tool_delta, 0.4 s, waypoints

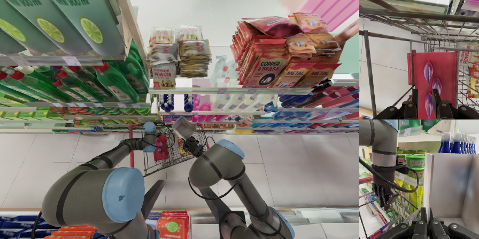R 25 805 127, -72 16 68, 68 -4 73, 3. L -237 940 165, -11 99 -3, 97 11 20, 24. Camera 1011, 0 94 34, 100 0 0

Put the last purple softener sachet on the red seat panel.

R500500500500500500497 L498485375500501500501
